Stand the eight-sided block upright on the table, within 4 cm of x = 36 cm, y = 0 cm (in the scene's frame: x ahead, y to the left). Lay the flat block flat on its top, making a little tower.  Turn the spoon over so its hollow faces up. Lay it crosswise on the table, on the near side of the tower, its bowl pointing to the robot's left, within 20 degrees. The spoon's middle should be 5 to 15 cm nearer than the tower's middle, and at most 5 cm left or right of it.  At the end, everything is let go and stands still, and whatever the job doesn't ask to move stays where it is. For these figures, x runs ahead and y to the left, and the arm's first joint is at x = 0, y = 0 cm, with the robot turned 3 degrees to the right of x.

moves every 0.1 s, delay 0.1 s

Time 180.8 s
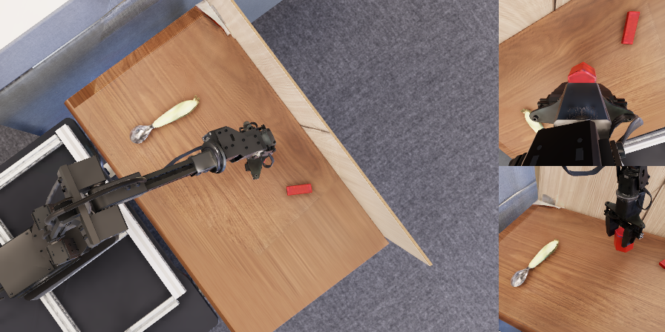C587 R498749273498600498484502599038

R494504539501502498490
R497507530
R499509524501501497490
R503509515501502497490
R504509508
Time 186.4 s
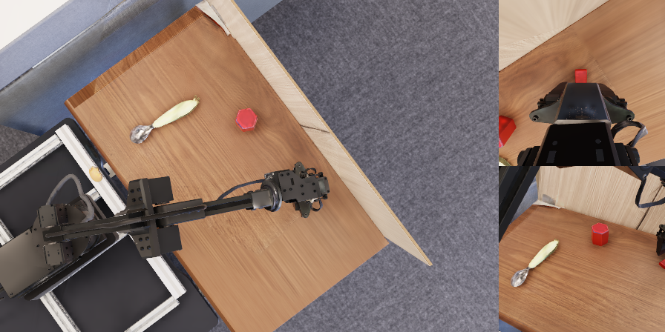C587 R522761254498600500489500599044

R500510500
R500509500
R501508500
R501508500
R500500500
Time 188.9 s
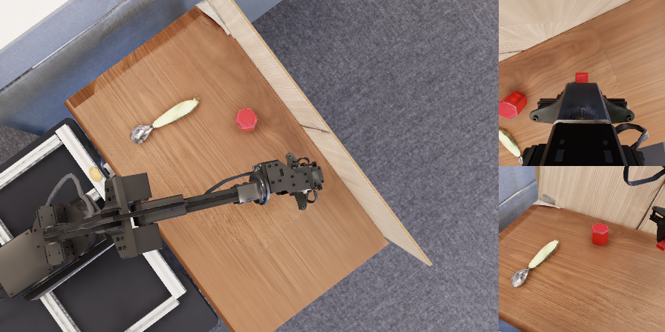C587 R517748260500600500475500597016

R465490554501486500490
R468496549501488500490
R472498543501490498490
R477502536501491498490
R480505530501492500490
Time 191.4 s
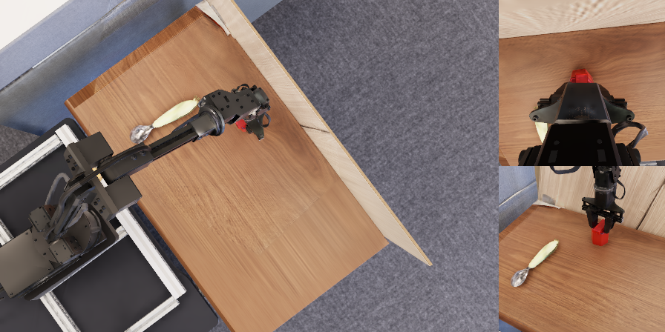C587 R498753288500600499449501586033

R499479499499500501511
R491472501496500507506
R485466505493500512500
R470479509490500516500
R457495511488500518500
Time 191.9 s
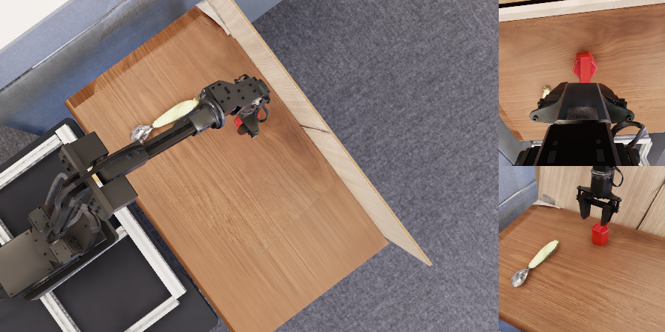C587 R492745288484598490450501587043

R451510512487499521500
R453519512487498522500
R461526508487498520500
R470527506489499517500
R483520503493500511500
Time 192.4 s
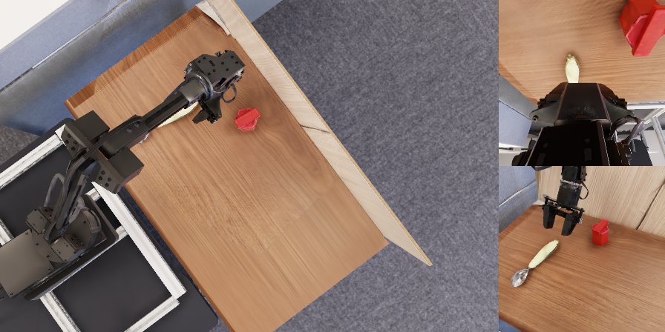C587 R471750293452583472450500586043

R492515501495500507500
R498506501497500503500
R501502500
hold
hold
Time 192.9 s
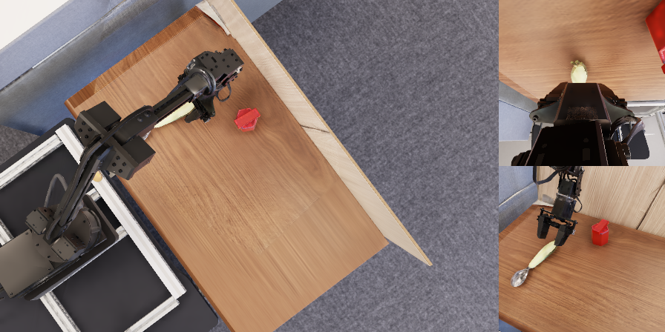C587 R468756294445577467450501586043

hold
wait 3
R499505501
R498511502
R497515502
R498516501
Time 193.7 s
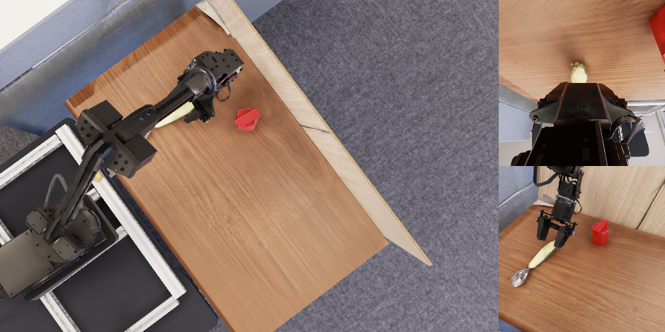C587 R467757294444576466450501586043

R499512501
R500509501
R500505501502500500494
R500503501502500500494
R500502501501500500488
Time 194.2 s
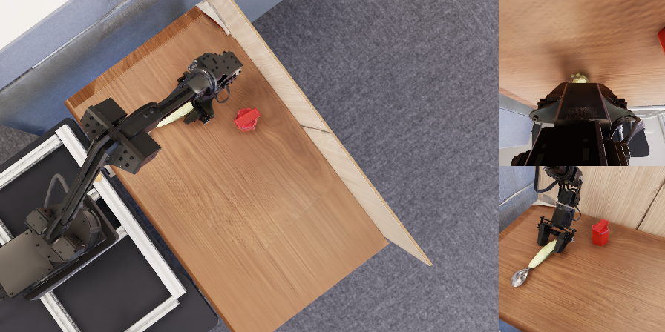C587 R467761294444576466450502587040

R500502501501500500488
R501502501501500499488
R500502501501500499488
R501502500501500500488
R501502500500500500488
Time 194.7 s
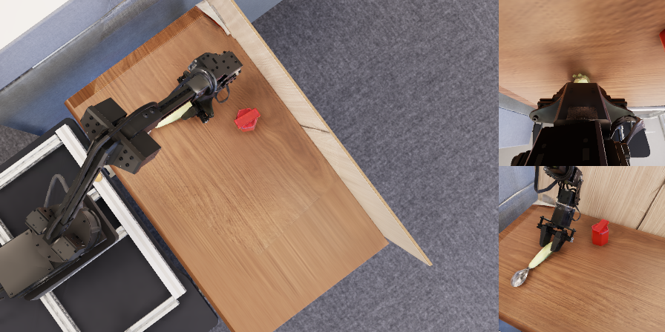C587 R467761294444576467450501587026

R501501501500500499494
R500501500500499500494
R500501500500499500494
R501501500500500500504
R500501500
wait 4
R500493500504498499500
R501485500508497498500
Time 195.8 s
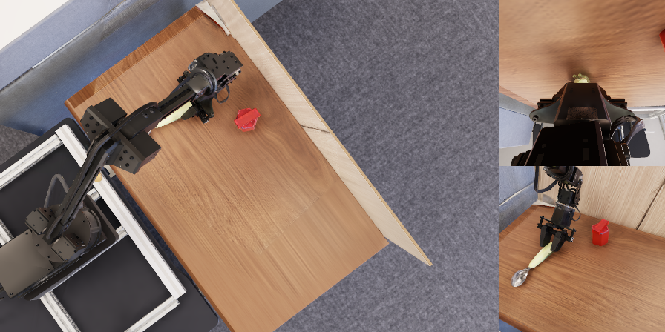C587 R467761294444576467450501586026

R501477500517493496500
R500472499523490496500
R500466498526489495500
R501467496525490495500
R501467494526490495500
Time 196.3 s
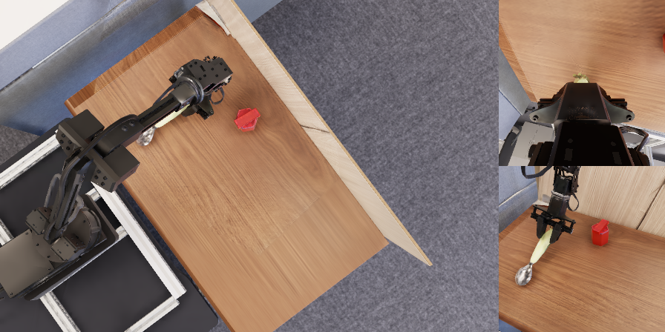C587 R467755295453587483435480574026

R500468493526490495500
R500468492526491495500
R501469492526491495500
R502471491526491495500
R501472491526490495500
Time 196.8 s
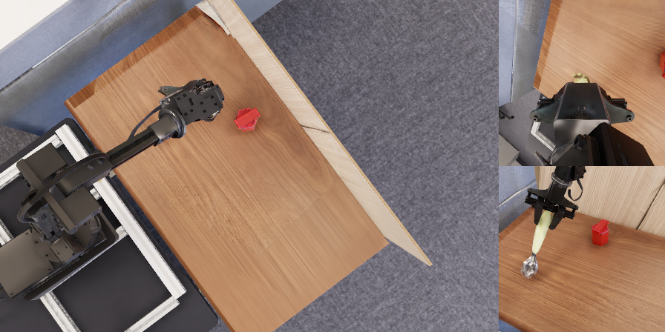C587 R467741294461590519419457538026

R501475490526491495500
R501478490526491495500
R502482490526491496500
R502485489526491496500
R501489488525490497500
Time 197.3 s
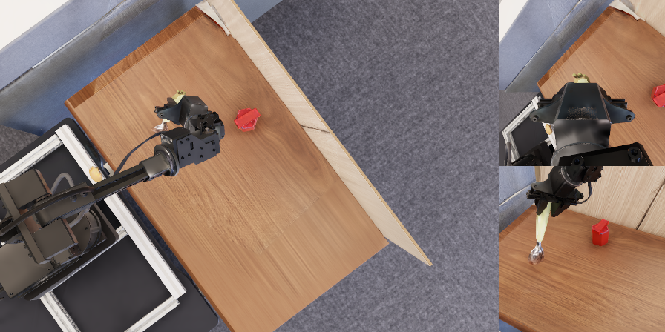C587 R468732292462577551410457498026

R500492488525490497500
R502497489526490497500
R502501488526490498500
R502505488524490500500
R503506488523490499500
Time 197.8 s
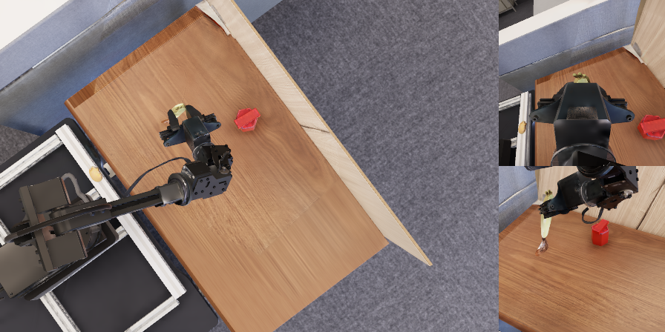C587 R468731288455553572411476461026

R504506488521491500500
R505506489520493500500
R507504490518494499500
R507502489516494500500
R511504484510497500500
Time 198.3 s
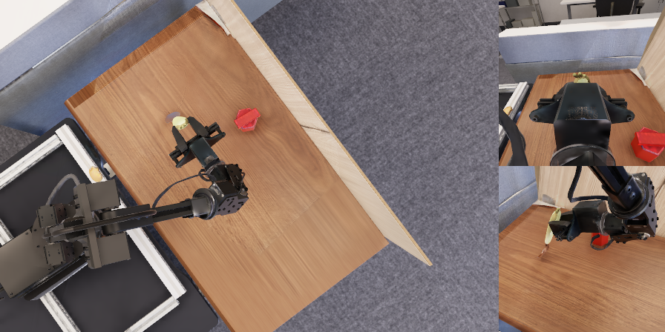C587 R469735284444532577418494443026

R516507478503500501500
R517510475
R517512475
R516516475
R514519477
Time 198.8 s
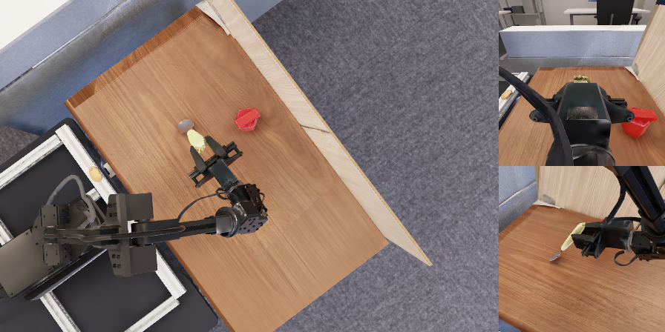C587 R477740275443525578419499441026

R512522479
R511523481
R508524484500500500500
R506525486
R504521489
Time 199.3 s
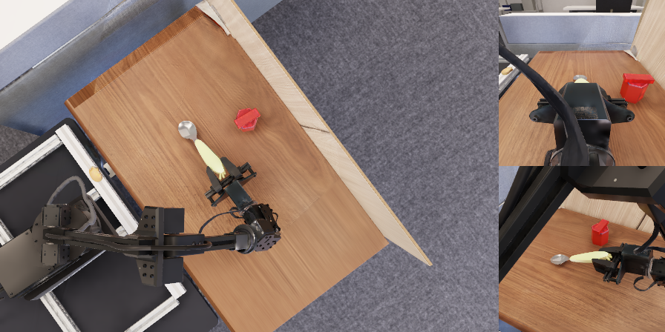C587 R483752267443525578419499441026

R503518493
R502515495
R501514495
R501511495498500499516
R500509495497500499516
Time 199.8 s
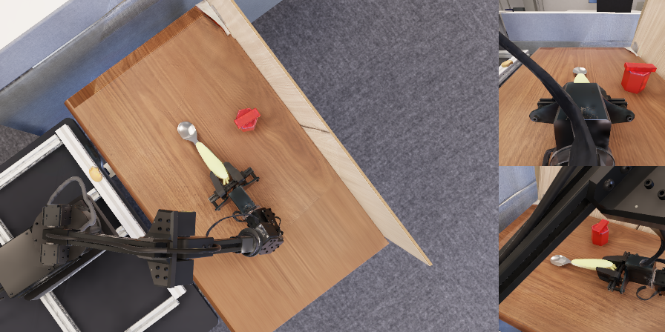C587 R484757265443523579419500441028

R499501497500500501511
R500497498
R500497498
R500497498
R500497498
R500498499
R500498499
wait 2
R506499491
R512498483
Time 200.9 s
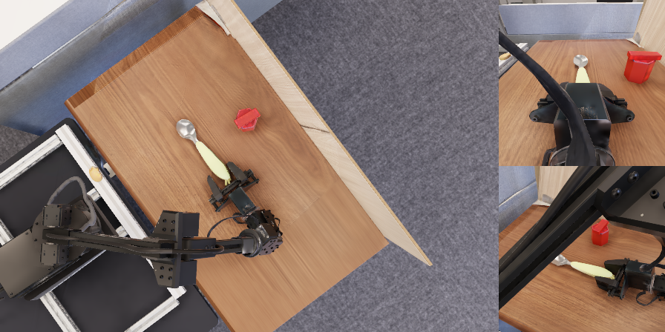C587 R484760265443525578419498441041

R516487479
R516477478
R512475485
R507478493
R503486498
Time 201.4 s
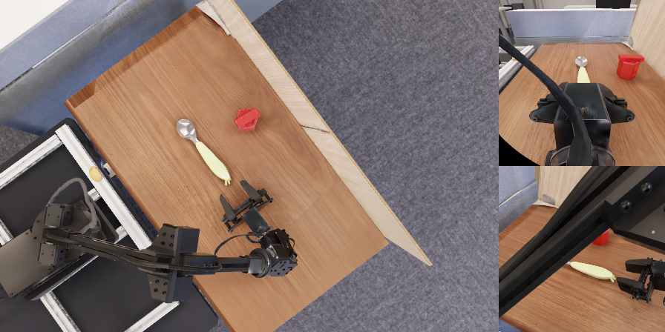C587 R490753256443525579419499442041

R501494501
R500497501
R500497502
R500498501
R500498502
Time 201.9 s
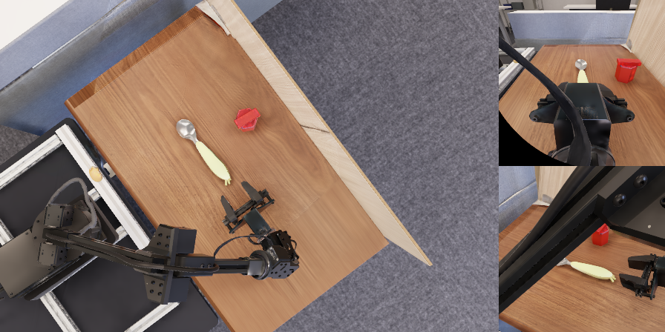C587 R491751255443525578419500442041

R500498501
hold
hold
hold
hold
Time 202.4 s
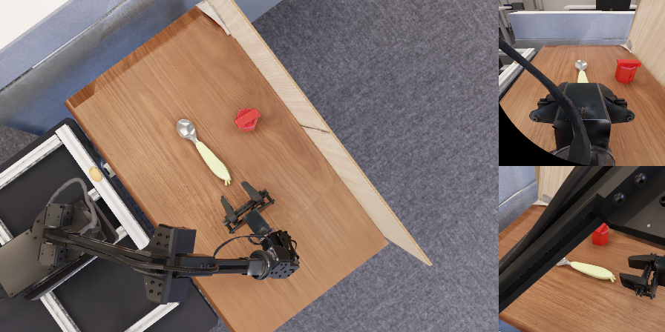C587 R491751255443525578419499441041

hold
hold
hold
hold
hold
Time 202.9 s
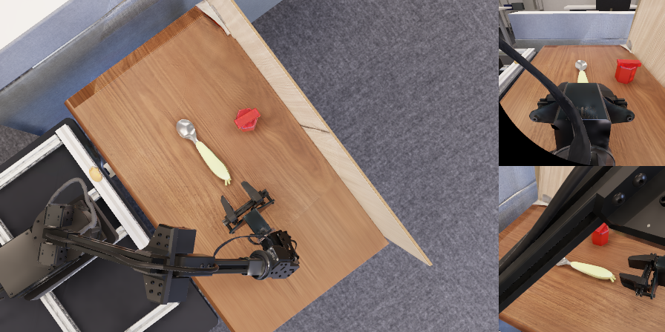C587 R491751255443525578419499441041

done
